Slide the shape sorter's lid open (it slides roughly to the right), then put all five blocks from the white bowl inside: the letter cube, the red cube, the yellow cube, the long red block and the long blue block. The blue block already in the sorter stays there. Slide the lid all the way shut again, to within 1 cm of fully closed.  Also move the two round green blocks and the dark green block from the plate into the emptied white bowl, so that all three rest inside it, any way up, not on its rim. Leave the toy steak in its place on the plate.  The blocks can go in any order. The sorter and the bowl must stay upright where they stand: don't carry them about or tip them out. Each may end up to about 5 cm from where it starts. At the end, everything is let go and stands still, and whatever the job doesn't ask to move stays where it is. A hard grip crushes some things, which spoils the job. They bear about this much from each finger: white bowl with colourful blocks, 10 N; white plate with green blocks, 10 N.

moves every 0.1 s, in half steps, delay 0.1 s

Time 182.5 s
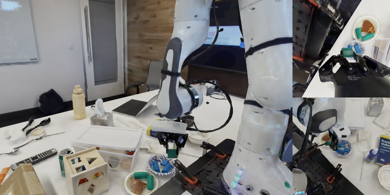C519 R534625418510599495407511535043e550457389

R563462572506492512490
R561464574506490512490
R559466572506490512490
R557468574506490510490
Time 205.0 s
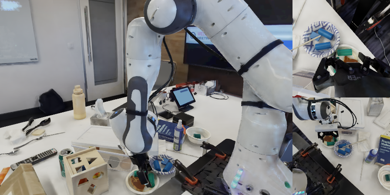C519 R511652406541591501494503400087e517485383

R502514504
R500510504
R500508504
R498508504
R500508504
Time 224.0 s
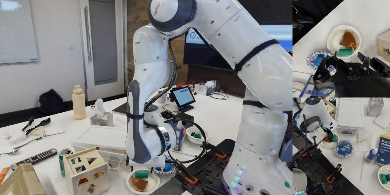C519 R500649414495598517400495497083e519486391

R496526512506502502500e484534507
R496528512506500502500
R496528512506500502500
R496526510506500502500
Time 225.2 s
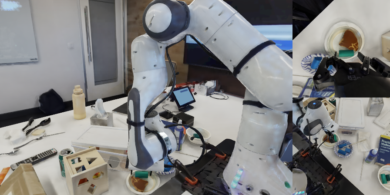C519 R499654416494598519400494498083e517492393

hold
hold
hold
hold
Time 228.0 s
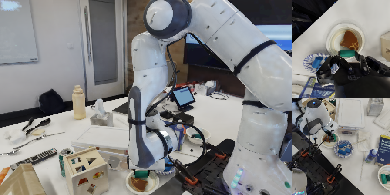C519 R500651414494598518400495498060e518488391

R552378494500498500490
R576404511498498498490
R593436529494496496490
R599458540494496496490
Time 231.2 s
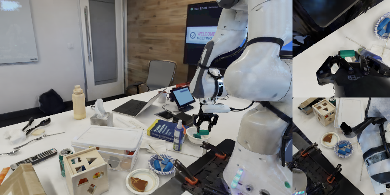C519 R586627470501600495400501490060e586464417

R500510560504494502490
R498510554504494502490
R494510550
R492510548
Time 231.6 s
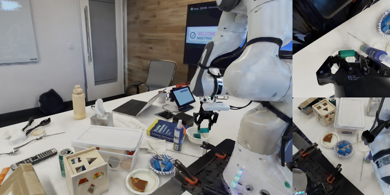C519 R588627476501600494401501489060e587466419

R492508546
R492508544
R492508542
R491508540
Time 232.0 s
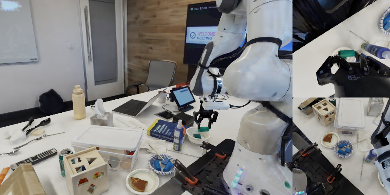C519 R589627480501600494401501489060e588467420

R491510540
R489510534
R487510528
R485508523
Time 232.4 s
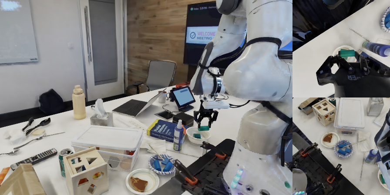C519 R590627482501600494401501489060e588468421

R483508521
R483506521
R483506521
R485506517
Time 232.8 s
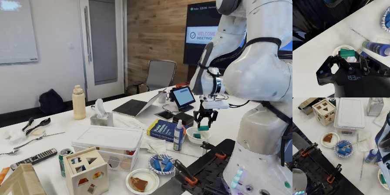C519 R590627483501600495401501488060e588468421

R492506512
R496506508
R500502504
hold
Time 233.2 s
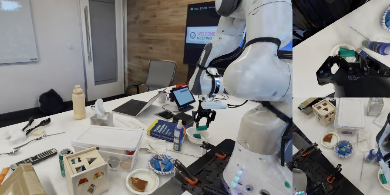C519 R588628485501600495401500487060e588469422

hold
hold
hold
hold
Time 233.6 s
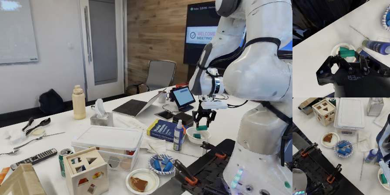C519 R589628485501600496401500487060e588470422

R498500496
R498500496
R498500496
R502524506
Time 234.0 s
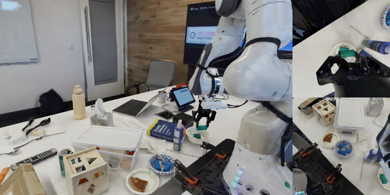C519 R588628486500600496401500487060e588470422

R507546516504500500490
R509568520
R511582524
R511578522
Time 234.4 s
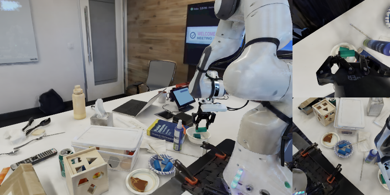C519 R588632486500600497401500487060e589472425

R509570520
R509554518
R509542516
R509526516502500498514
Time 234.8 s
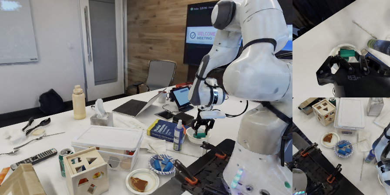C519 R588643487499600498401499487060e589480431

R509516514502500498507
R510508512502498498507
R510504510
R510504508
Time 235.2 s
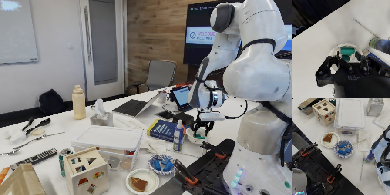C519 R588645488499600499401499487066e589483432

R510504506
R510504506
R506504504
R502502502
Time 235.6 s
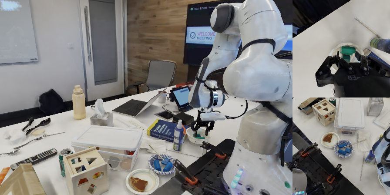C519 R589645489499600499401499487067e589483433

hold
hold
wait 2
R498492492496500498500
R501486484
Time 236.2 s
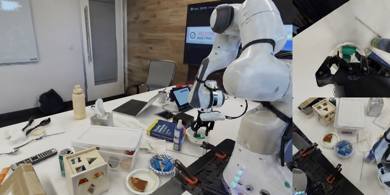C519 R590645489500600499401500487067e589483433

R501454482
R501420480
R501378478
R499344474498502500500
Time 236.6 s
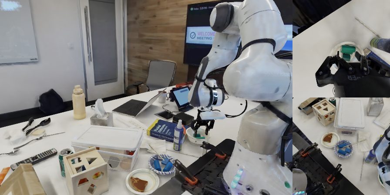C519 R590642489500600499401500486067e589481431

R498332446498502500511
R496370442498502502511
R493378418498502502508
R492380404498502502510
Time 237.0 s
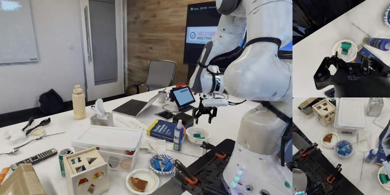C519 R590623488501600500401501486078e588467419

R490370394498502502510
R491394412498502502508
R490424434
R492456454
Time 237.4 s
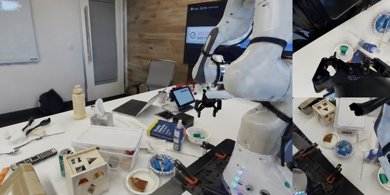C519 R590609479501600499401501487087e587456406

R493480468
R493490476
R493492482
R495490486
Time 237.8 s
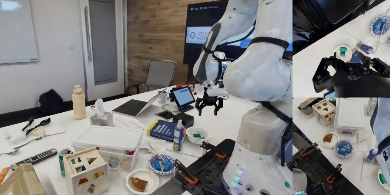C519 R590606475501600499401501487087e587453401

R496488490
R500490494
R502494498
hold
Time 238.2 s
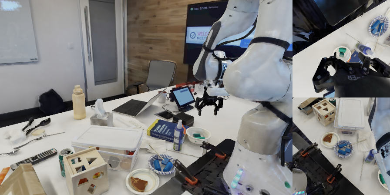C519 R589605474500600498401500487087e587453399

hold
R502504502
R502504502
R500504502
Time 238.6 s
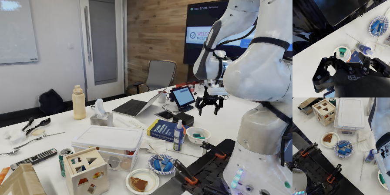C519 R589604474500600499401500487087e587452399

R500504502
R500504502
R500504502
R500504502
R500504502
R500504502
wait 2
R500500504
R500500504
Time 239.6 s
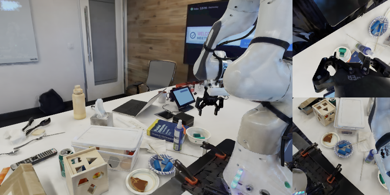C519 R589605474500600498401500487087e587452399

R500500506
R500500506
R500500506
R500500504
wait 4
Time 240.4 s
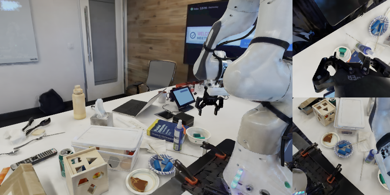C519 R589605474500600498401500487087e587452399

hold
hold
hold
hold
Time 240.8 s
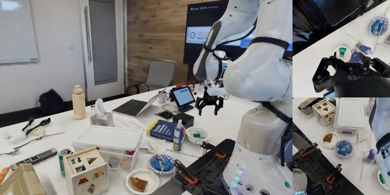C519 R589605474500600498401500487087e587453399

done
